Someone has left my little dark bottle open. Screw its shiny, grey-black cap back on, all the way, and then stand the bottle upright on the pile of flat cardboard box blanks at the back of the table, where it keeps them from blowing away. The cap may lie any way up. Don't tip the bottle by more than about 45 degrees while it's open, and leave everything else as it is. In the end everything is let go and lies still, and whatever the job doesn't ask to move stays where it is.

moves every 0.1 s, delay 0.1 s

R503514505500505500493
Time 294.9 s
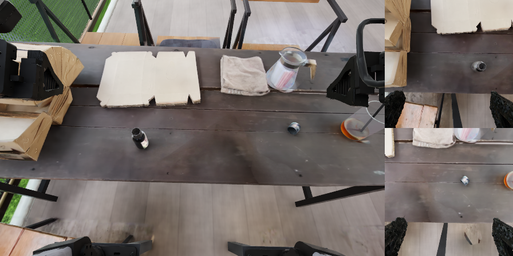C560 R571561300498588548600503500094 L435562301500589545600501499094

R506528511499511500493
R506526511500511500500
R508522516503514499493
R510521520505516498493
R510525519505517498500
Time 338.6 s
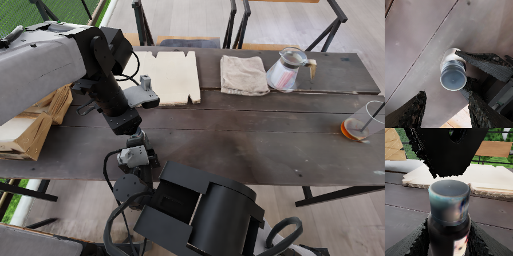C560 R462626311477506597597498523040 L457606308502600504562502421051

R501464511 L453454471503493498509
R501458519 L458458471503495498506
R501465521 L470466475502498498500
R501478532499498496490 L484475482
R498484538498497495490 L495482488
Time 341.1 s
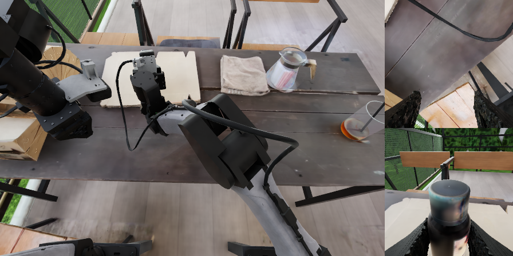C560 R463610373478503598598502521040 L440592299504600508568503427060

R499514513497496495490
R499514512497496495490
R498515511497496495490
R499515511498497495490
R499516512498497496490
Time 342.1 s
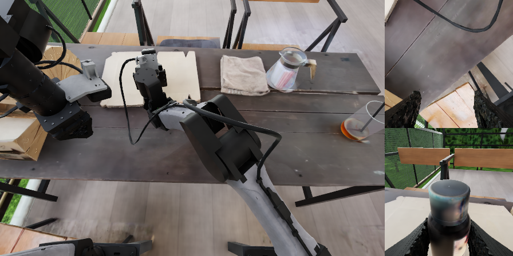C560 R463614378478504597598501522040 L440592299504600508568503427060

R499508504498496496490
R500508504498497497490
R500507503499498498490
R500504501
R499501499
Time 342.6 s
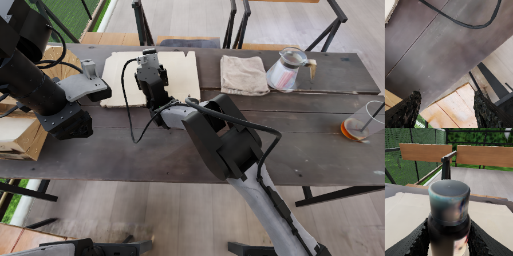C560 R463616380475507597597499525040 L440592299504600508568503427060

R499499499
R500498499
R500498499
R500498499
hold
R500498499
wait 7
R500505500
R500512500
R500516500
R500520500
R500519500
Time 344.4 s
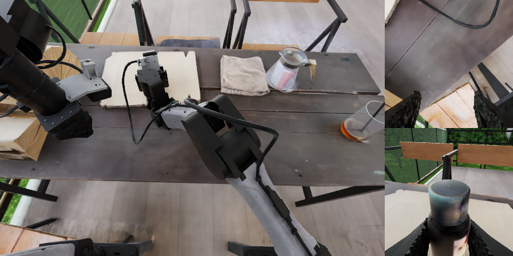C560 R463619380475507597597499525040 L440592299504600508568503427060

R500513500
R499506500
R499502501
R499503501501500501523
R500504501501500501523
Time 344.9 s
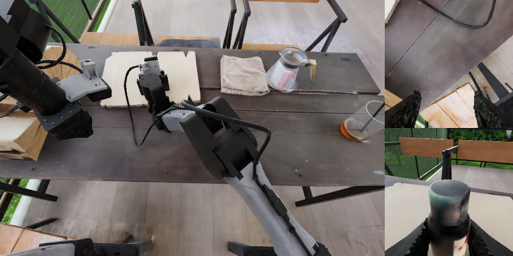C560 R463622379475508596597498525040 L440592299504600508568503427060

R499503501501500501521
R499505501
R499506500
R500506501
R502496494500500500512
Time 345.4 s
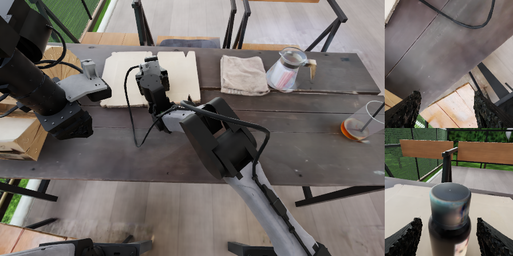C560 R463623379475507597597499525061 L440592299504600508568503427060

R503484487500500500512
R507471474500501500509
R511452466
R509438459
R507429457504501504500
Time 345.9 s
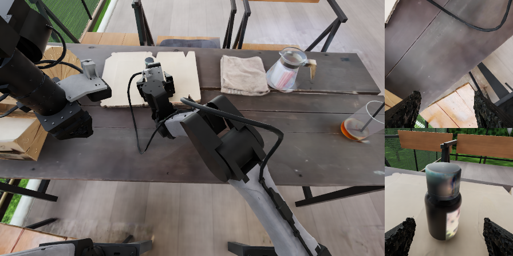C560 R467622370475512596597496526076 L440592299504600508568503427060

R506441471505501505500
R506459484504502504500
R506477495503502503500
R507488496
R507487497
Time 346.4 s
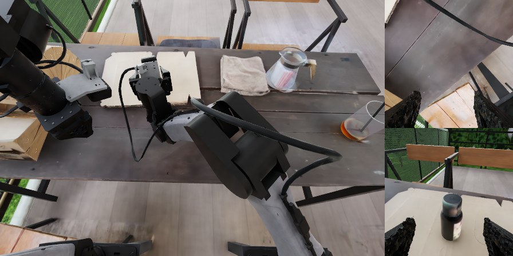C560 R466610364474508596596498527076 L440592299504600508568503427060

R507487497
R505485498
R503483499
R502486500
R501494500
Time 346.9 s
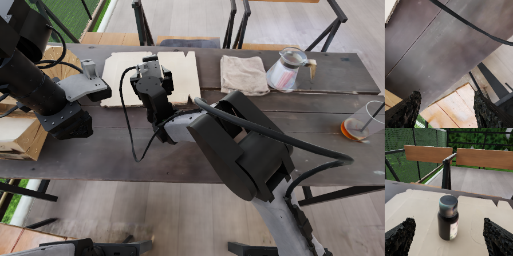C560 R468606363475506597597499525076 L440592299504600508568503427060

hold
R500505499
R500505500
R500504500
R499503500
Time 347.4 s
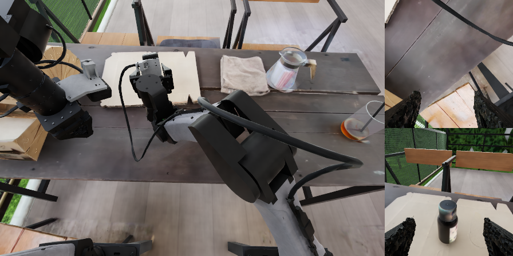C560 R468606363475506597597499525076 L440592299504600508568503427060

R499503500
R499503500
R500503500
R499503500
R500503500
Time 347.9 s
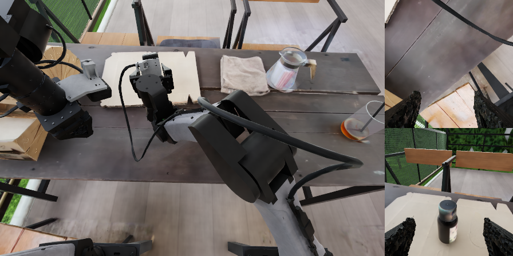C560 R468606363475506597597499525076 L440592299504600508568503427060

R500503500
R500503500
R500502500
R499502500
R500502500
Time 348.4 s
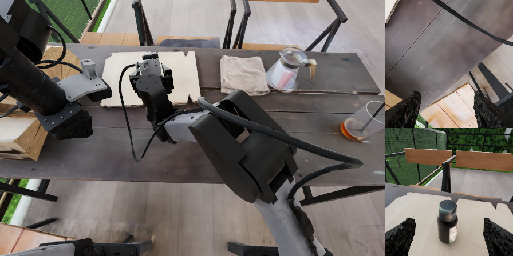C560 R468606363475506597597499525076 L440592299504600508568503427060

R500502500
R500502500
R499502500
R500502500
R500502500
R500502500
R499502500
R499502500
R500502500
R500502500
done
